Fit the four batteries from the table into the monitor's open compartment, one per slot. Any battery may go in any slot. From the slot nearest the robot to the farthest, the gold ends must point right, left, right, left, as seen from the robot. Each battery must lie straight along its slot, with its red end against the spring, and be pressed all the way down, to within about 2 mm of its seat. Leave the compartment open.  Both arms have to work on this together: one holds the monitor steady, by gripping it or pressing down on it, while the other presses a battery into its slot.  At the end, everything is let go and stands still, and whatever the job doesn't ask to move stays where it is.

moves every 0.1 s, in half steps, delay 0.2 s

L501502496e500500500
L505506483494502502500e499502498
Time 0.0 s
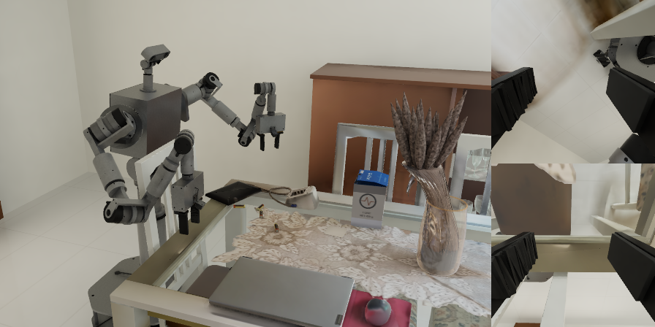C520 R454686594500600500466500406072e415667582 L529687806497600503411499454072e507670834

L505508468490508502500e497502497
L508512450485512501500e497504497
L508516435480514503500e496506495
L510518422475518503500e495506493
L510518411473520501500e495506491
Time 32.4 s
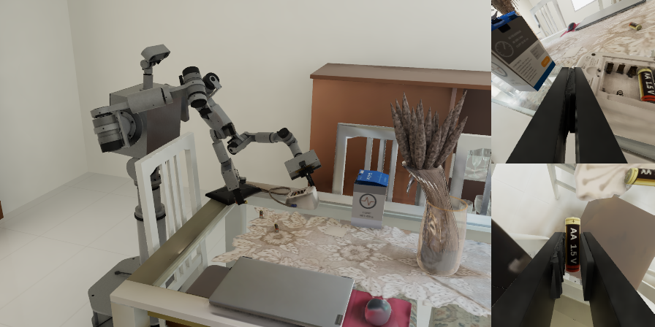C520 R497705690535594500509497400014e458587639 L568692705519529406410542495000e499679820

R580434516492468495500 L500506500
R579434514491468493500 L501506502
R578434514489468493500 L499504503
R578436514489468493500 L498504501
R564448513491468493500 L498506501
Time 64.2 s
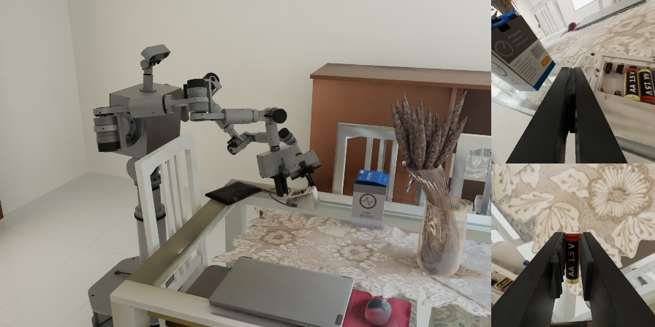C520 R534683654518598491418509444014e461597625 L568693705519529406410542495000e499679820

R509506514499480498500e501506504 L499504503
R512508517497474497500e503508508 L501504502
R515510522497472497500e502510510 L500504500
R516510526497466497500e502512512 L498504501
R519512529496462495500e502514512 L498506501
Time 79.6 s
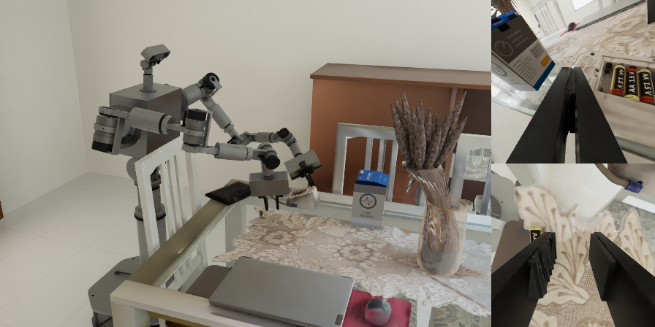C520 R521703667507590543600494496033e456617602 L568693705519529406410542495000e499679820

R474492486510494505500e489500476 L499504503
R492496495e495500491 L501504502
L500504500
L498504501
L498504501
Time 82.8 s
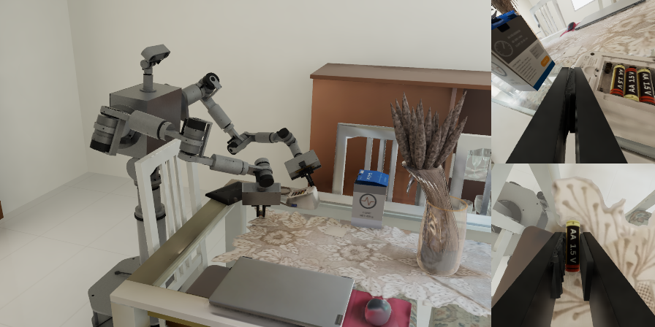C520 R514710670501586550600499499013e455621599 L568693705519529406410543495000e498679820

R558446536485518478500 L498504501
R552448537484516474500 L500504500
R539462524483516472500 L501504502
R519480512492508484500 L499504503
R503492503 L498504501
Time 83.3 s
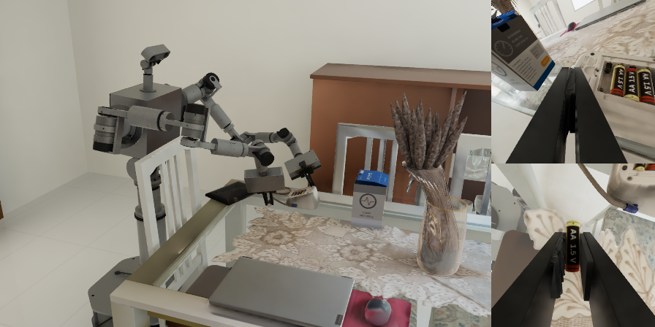C520 R524700675521589540598483487013e456611602 L568693705519529406410542495000e499679820

L500504500
L500504500
L498504501
L498504501
L499504503
L501504502
R513500506497502497500e504500511 L500504500
R544498522494504489500e514506538 L498504501
R579494542494508483500e522516566 L499504503
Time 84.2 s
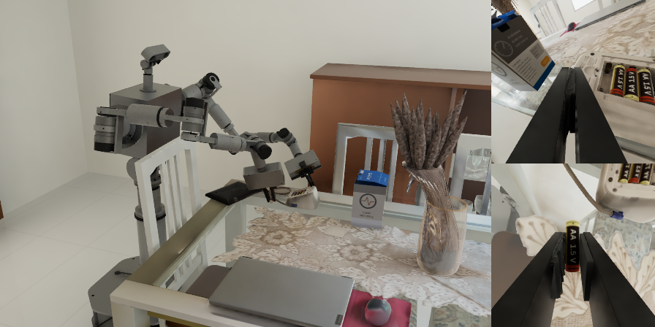C520 R526698677526589537597478486013e457608604 L568693705519529406410542495000e499679820

R600488557492512477500e526522590 L498504501
R600486570489514476500e522524607 L500504500
R587484575492514477500e516522613 L501504502
R569486566493514481500e505520602 L498504501
R546492551495510485500e500516583 L498504501
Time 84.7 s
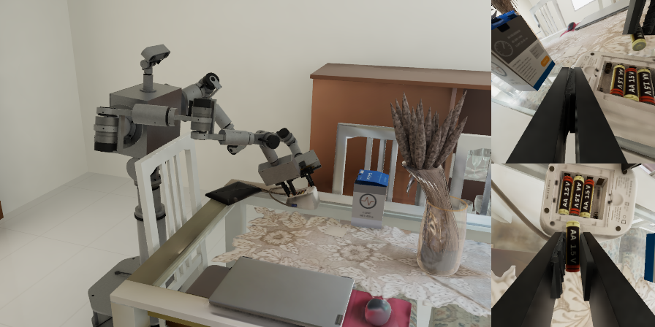C520 R550695691547585525588458477013e462612625 L568693705519529406410542495000e499679820

R523496534497506491500e497510550 L500504500
R507498512e499504520 L500504500
L498504501
L499504503
L499504503
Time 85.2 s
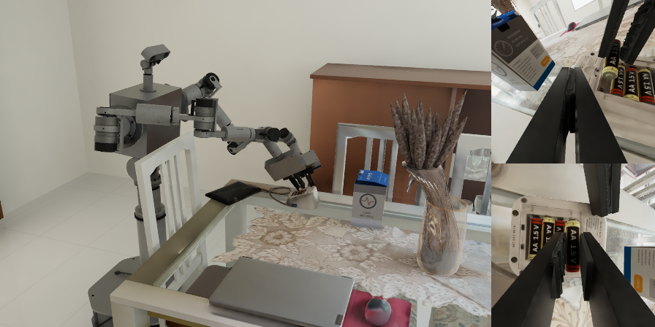C520 R557694698555581520583451474013e462615639 L568693705519529406410542495000e499679820

L500504500
L500504500
L499504503
L498504501
L500504500
R503502501 L500504500
R503504503500502500500 L500504500
R503506503 L499504503
R501504502 L498504501
R500504500 L498504501
R502504499 L499504503
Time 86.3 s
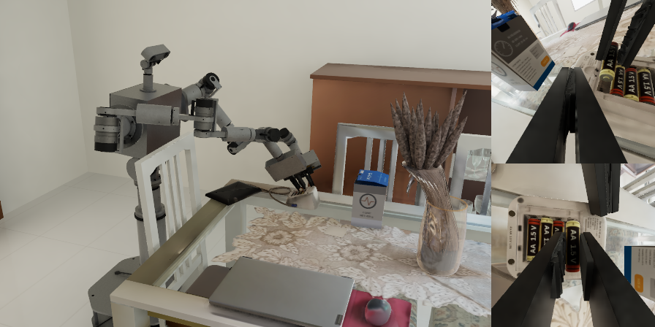C520 R557695698555581519583451473013e462616640 L568693705519529406410542495000e499679820

R503504501 L500504500
R503504501 L500504500
R501504502 L499504503
R501504502 L498504501
R501504502 L500504500
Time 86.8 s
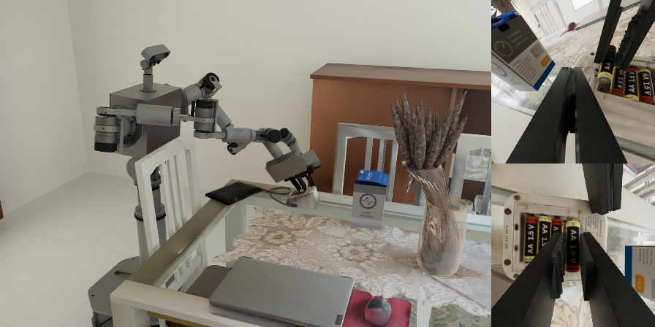C520 R558695698555581519583450473013e462617641 L568693705519529406410543495000e499679820

R501504502 L501504502
R503504501 L499504503
R503504501 L498504501
R503504503 L500504500
L500504500
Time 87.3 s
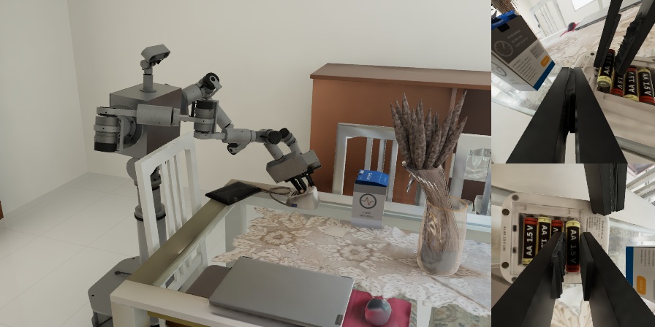C520 R559697698555581519583450473013e462617642 L568693705519529406410543495000e499679820

L501504502
L498504501
L498504501
L499504503
L500504500
L500504500
L498504501
L498504501
R499500503 L501504502
R499502504 L501504502
R502502506 L498504501
R502502506 L498504501
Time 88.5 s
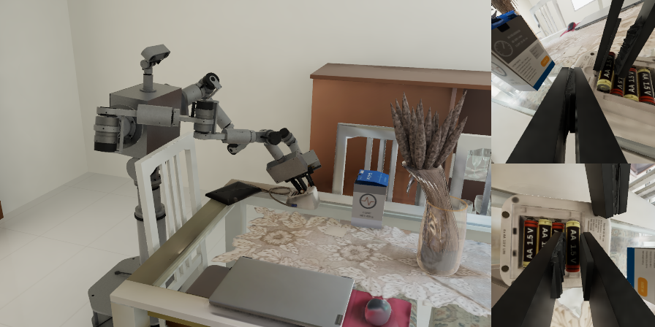C520 R559697699555581519583451473013e462618643 L568693705519529406410542495000e499679820

R499500504502500499514 L500504500
R498500501500500500506 L500504500
L498504501
L499504503
L499504503
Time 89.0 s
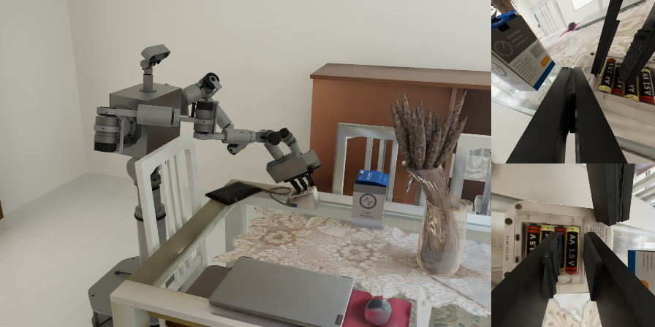C520 R559697701555581520583451473021e461618644 L568693705519529406410542495000e499679820

L500504500
L500504500
R498496501 L498504501
R494490500 L498504501
R494492500503502503500 L500504500
R496496499506502506500 L501504502
R496498501506502506500 L499504503
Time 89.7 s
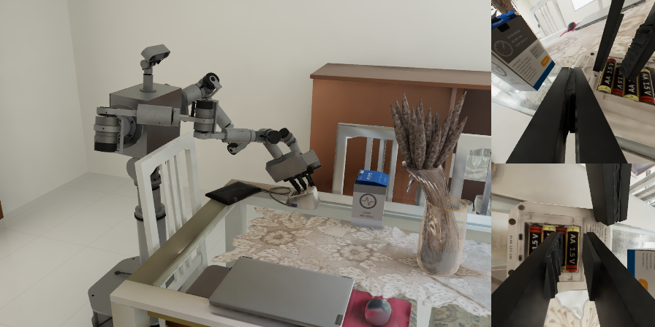C520 R558696701554582520583451473020e462618643 L568693705519529406410542495000e498679820

R496498499506502506500 L498504501
R496498499506502506500 L500504500
R496498499506502506500 L500504500
R496498499506502506500 L498504501
L499504503
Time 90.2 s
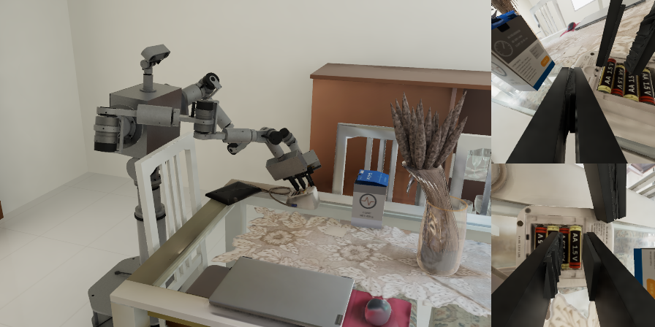C520 R557695701550583524585458469020e462618642 L568693705519529406410542495000e498679820

L500504500
L500504500
hold
L498504501
L499504503
L499504503
hold
L500504500
R503500509506498498481 L500504500
R506500517513494495481 L500504500
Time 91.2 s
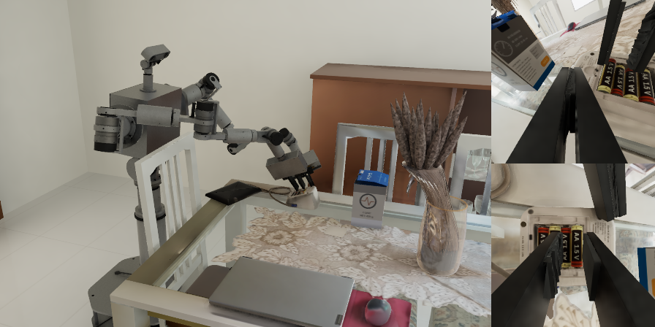C520 R556695700549584525586460467020e462618642 L568693705519529406410543495000e498679820

R503502509509496497500 L498504501
R502504499 L498504501
R502504499 L501504502
R500504500 L501504502
R502504499 L498504501
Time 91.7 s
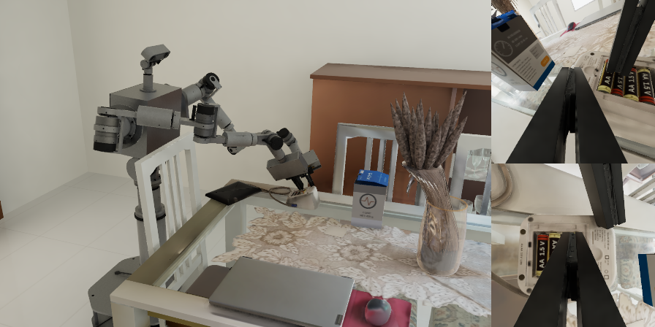C520 R557695702550581531586460467000e462620639 L568693705519529406410542495000e499679820

R502504499 L498504501
R502506499 L500504500
R502506499 L501504502
R502504499 L498504501
R502504499 L498504501
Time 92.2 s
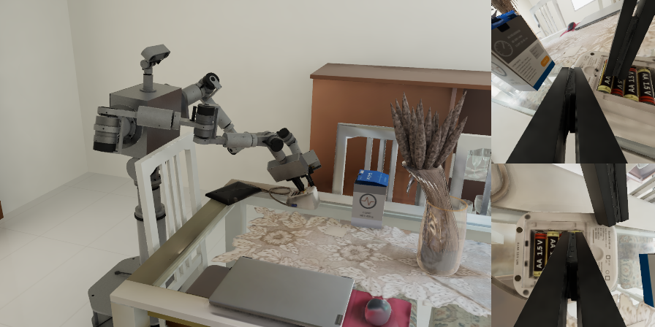C520 R558697702550581531586460467000e462621640 L568693705519529406410542495000e499679820

R500506500 L501504502
R500504500 L500504500
R502504499 L498504501
R502504499 L499504503
R501504502 L500504500
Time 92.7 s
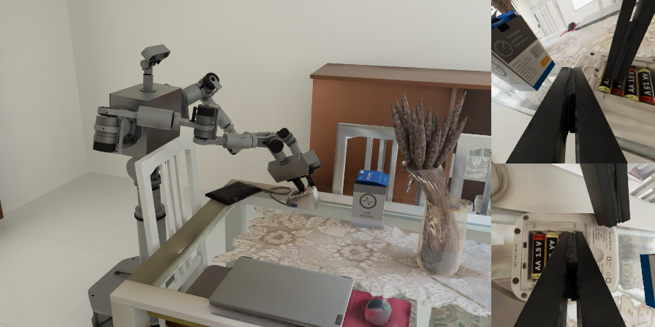C520 R558697702550581532585460467000e462622641 L568693705519529406410542495000e499679820

R500504500 L500504500
R501504497 L499504503
R500504500 L498504501
R500504500 L500504500
R500504500 L501504502
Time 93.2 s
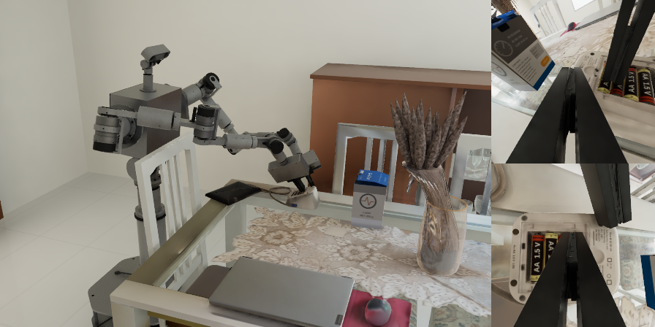C520 R559698702550581532585460466000e461622642 L568693705519529406410542495000e499679820

R500504500 L498504501
R500504500 L498504501
L501504502
R501502497 L500504500
R502504499 L498504501
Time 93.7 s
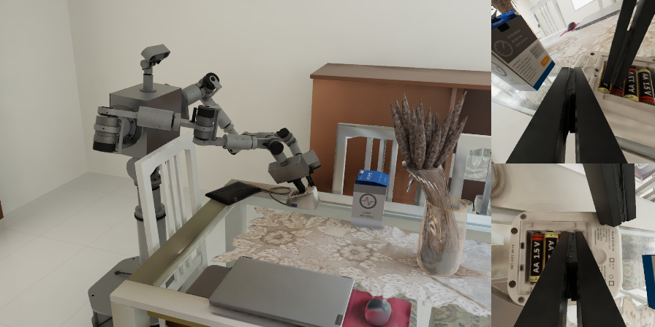C520 R559699702550581532585460466000e461623642 L568693705519529406410542495000e499679820

R500500500 L498504501
L500504500
L500504500
L499504503
R496488501 L499504503
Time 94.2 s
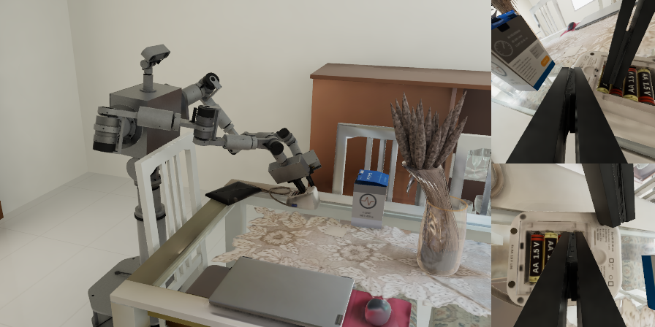C520 R559699702550581532585460467000e461622642 L568693705519529406410543495000e499679820

R492478503 L500504500
R477466485500500500540 L498504501
R468456469500500500540 L498504501
R465454457499500498529 L500504500
R464454460499500498510 L501504502
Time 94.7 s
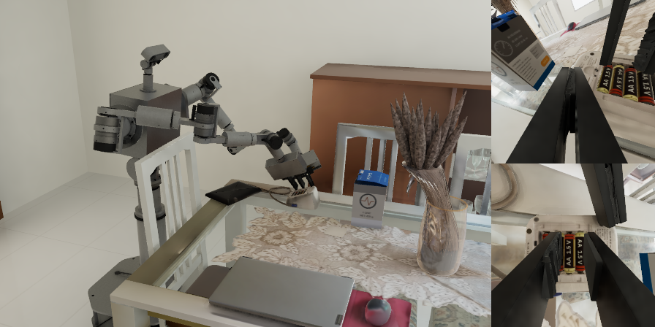C520 R554693700549581532586461466040e462617633 L568693705519529406410543495000e499679820

R472464465 L498504501
R480472475
R491484486 L498504501
R499494496 L501504502
hold
